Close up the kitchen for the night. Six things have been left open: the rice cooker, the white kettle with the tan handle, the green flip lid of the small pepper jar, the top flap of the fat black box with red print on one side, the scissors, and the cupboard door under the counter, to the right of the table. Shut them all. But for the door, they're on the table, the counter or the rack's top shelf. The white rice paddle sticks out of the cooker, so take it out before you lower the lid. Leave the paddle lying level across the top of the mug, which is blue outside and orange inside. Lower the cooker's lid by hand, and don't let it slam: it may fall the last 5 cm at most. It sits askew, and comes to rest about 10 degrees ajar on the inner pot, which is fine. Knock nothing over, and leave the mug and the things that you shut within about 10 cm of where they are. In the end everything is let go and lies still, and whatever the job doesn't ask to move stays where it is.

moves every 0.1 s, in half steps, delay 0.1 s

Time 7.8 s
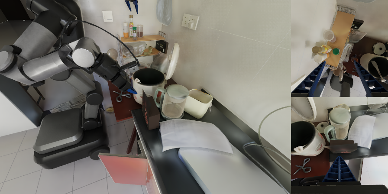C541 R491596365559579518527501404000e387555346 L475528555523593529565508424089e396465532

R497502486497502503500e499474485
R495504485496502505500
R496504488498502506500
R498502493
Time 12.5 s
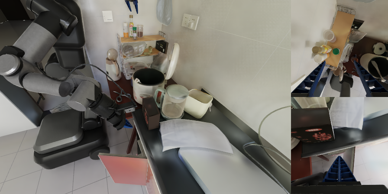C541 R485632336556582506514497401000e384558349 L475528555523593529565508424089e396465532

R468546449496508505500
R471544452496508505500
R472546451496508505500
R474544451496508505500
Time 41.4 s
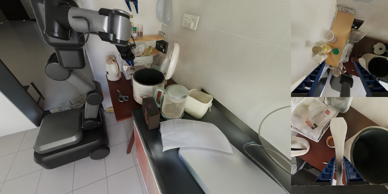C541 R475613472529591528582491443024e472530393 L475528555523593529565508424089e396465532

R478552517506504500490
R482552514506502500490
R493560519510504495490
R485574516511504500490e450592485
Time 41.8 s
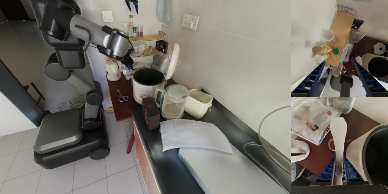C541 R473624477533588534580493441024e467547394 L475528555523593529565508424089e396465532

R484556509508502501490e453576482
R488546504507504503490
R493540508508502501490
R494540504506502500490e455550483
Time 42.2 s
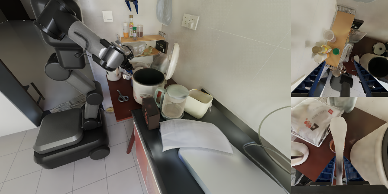C541 R471634480534585539579496439024e459560391 L475528555523593529565508424089e396465532

R493534502506502500490e451554483
R491530501506504502490
R496522500
R497516503502500501490e465530491
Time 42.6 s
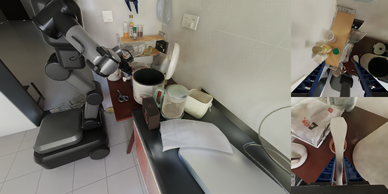C541 R471640481535584542579498438024e452567389 L475528555523593529565508424089e396465532

R495514502e457536488
R494516500503504503490
R496514500504502501490
R497514501e471520493
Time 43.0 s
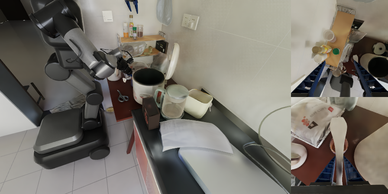C541 R470642482535583544579499438024e447572388 L475528555523593529565508424089e396465532

R498510499e468522494
R496506499
hold
hold
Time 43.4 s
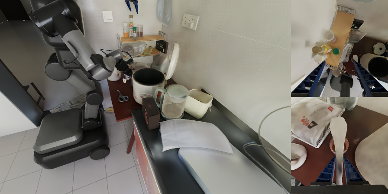C541 R470644482535583544578500438024e443575387 L475528555523593529565508424089e396465532

hold
R501530498502500501490
R501558498
R497562492
R495546496e466522506
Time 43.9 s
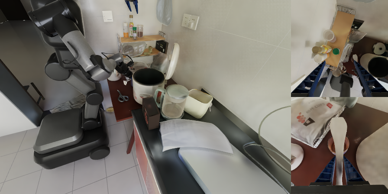C541 R471651482535582545579500438024e441576388 L475528555523593529565508424089e396465532

R496522500e473518504
R496510499
R500502500500500500529
R500500500500500500529
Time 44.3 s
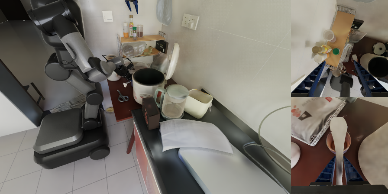C541 R470655481535582545579500438026e437579388 L475528555523593529565508424089e396465532

R500500500500500500524
R497500501500500500506
hold
hold
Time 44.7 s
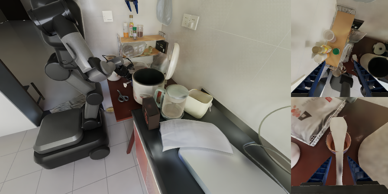C541 R470655481535582545579500438051e437579388 L475528555523593529565508424089e396465532

hold
R496462494
R493426491
R495406492
R495404492
R500440496e502494488
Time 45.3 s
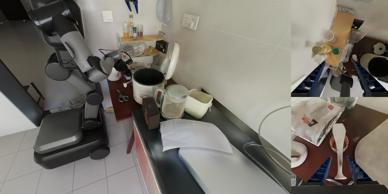C541 R468641479535583544578500438051e439577385 L475528555523593529565508424089e396465532

R502478501e493502495
hold
hold
hold
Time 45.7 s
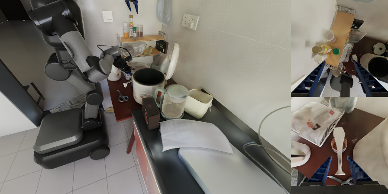C541 R468636479535582545579500438051e440576384 L475528555523593529565508424089e396465532

hold
R501454509498490495526
R502408518495480490526
R519382512499476485519
R529384492501476485506
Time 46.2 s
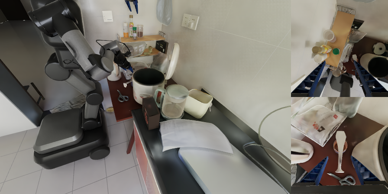C541 R467625480534582546584496446076e444572384 L475528555523593529565508424089e396465532

R543394467505480487500
R550398455507484488500
R557408441508488490500
R558412439509488493500
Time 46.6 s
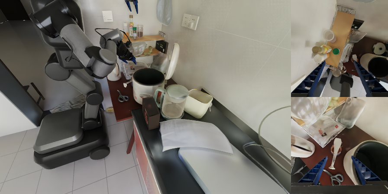C541 R475605474532578554590491458080e452559373 L475528555523593529565508424089e396465532

R563422430509490493500
R565426426511492494500
R568432419511494494500
R571436416509496493500
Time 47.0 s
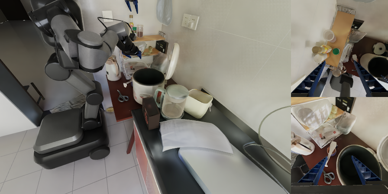C541 R485588461530572563594491466080e450538355 L475528555523593529565508424089e396465532

R563452426508498497500
R554462437507500498500
R548468441507500498500
R534480462e481464488
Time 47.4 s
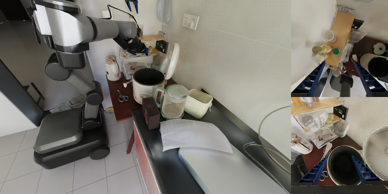C541 R496578449528566569595491470080e443518345 L475528555523593529565508424089e396465532

R535482460503502499500e484480492
R536474456507498498500
R552468443510502497500
R534484462506502500500
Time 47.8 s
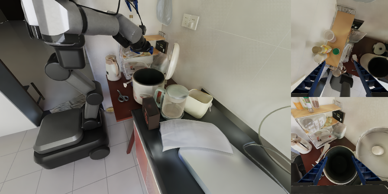C541 R503573441528563573595490471080e439513343 L475528555523593529565508424089e396465532

R533484464506502500500
R540474457509500499500
R552468447511502498500
R534478466507502498500
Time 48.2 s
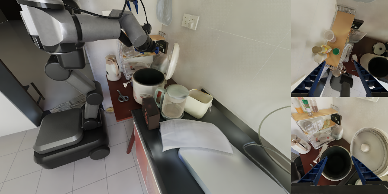C541 R510569432528559576595491471080e437519342 L475528555523593529565508424089e396465532

R536476469509502499500
R543474461511500500500
R557470451511504498500
R537478471508502497500
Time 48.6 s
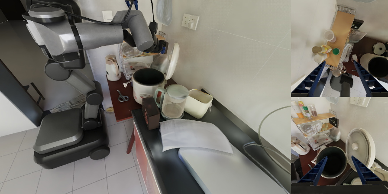C541 R518564424529554579595493470080e437525342 L475528555523593529565508424089e396465532

R539480472510502497500
R547480462511502498500
R557476458513506499500
R540480475509504499500
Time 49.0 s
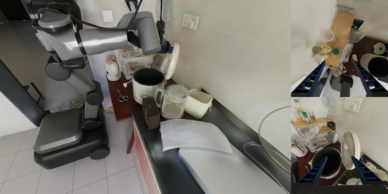C541 R526561417530549582595493469080e440529344 L475528555523593529565508424089e396465532

R536486484509504499500
R535490486510506497500
R535492486510506497500
R527494491507504498500
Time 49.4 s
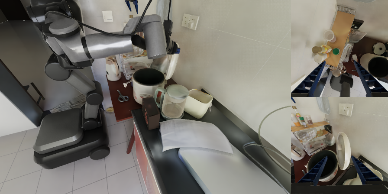C541 R533559412534543584594494465080e444531348 L475528555523593529565508424089e396465532

R522494493504504500500
R517496494503504499500
R516496493503502499500
R513498494503502499500
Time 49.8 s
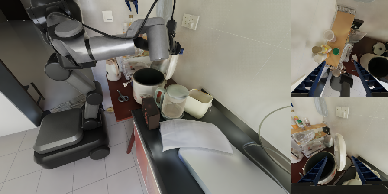C541 R537558411536540584593495463080e446533349 L475528555523593529565508424089e396465532

R512496496
R512498496503502499500
R512498496e509512510
R508498497503502499500
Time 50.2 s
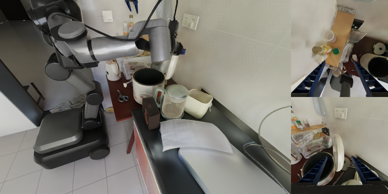C541 R539558410537539584592495462080e448534351 L475528555523593529565508424089e396465532

R506494500
R503498499
hold
hold
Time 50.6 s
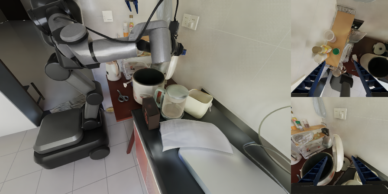C541 R540558410538538584592495461080e449535352 L475528555523593529565508424089e396465532

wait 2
R512508526502500501491
R524520550502500501491
R520522553500498500494
R520520553500498500489
R524522561500500500489
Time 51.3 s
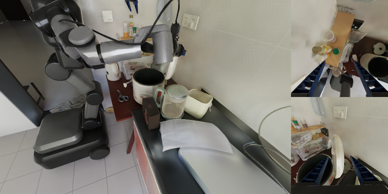C541 R544561418538538585592495461070e452538356 L475528555523593529565508424089e396465532

R520520555500498500494
R479506533501492485500
R443498515503486471500
R450508502501488481500
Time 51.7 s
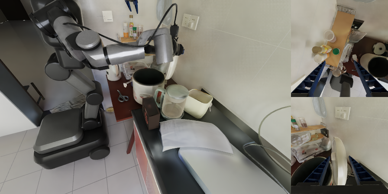C541 R544563427537534586593488465062e452541358 L475528555523593529565508424089e396465532

R449514498500490483500
R437510503500486472500
R450512502500488483500
R450516502500488483500
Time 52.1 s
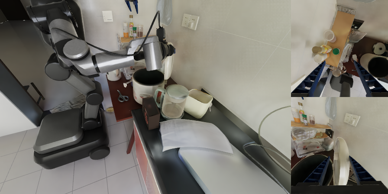C541 R533564427535528590592472473062e443547353 L475528555523593529565508424089e396465532

R438514504498486471500
R452516503498490482500
R454520502498490482500e466532500
R441522503496484471500e458540503
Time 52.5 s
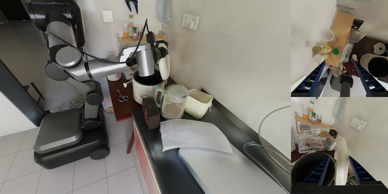C541 R523567428531524592588458481062e436552351 L475528555523593529565508424089e396465532

R454522504498488482500
R459524501496490483500
R447532503492486471500
R459528501496490481500
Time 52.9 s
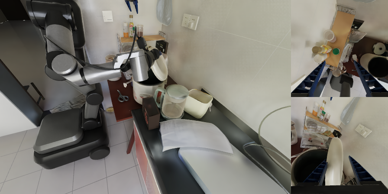C541 R514571428527522594581442490062e430558351 L475528555523593529565508424089e396465532

R461530500496490483500
R452536501492486471500
R463530503494492483500
R467532502494492483500
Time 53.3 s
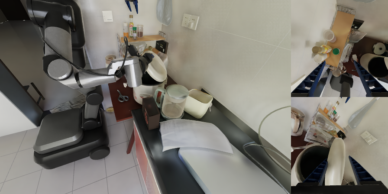C541 R505578429522522595571429500062e423562352 L475528555523593529565508424089e396465532

R460542504490488470500
R469536503494492483500
R471538502492492482500
R465550502487488472500
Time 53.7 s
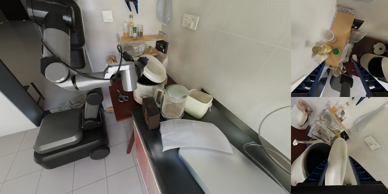C541 R498585429520524595558419508062e418566353 L475528555523593529565508424089e396465532

R461562502485490471500
R465562502488490470500
R473556503491494473500
R480554503492496476500
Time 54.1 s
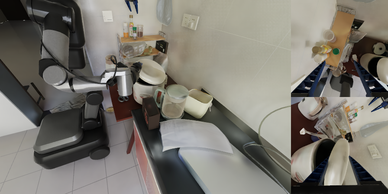C541 R492596430519528594537409520062e413569355 L475528555523593529565508424089e396465532

R482546495493498478500
R483542489495498481500
R484524468497500490500
R485506449
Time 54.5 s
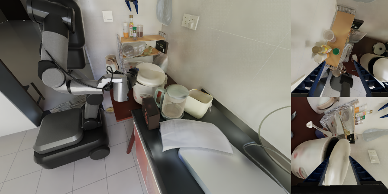C541 R488605428521530593523406525062e408572357 L475528555523593529565508424089e396465532

R488470436500500500510
R485444432498500499510e484452451
R489414451498500499536e482442446
R490402470497500501531
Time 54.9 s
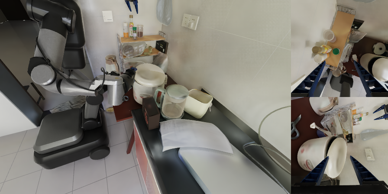C541 R486597417522529593522406524076e405567352 L475528555523593529565508424089e396465532

R495438490498498499518
R498482495
hold
hold
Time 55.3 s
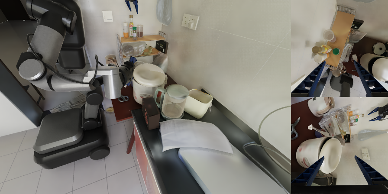C541 R485587414522529593522406525100e404561347 L475528555523593529565508424089e396465532

hold
hold
hold
hold
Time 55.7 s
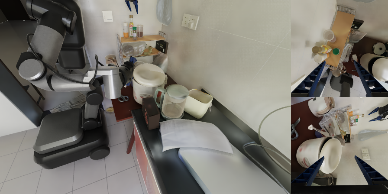C541 R485587414521530593522406525100e404561347 L475528555523593529565508424089e396465532

hold
hold
hold
hold
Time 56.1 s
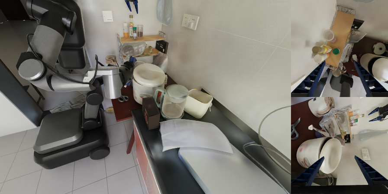C541 R485587414521530593522406525100e404561347 L475528555523593529565508424089e396465532

hold
hold
hold
hold
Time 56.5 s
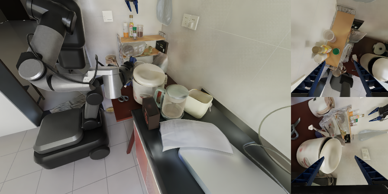C541 R485587414521530593522406525100e404561347 L475528555523593529565508424089e396465532

done
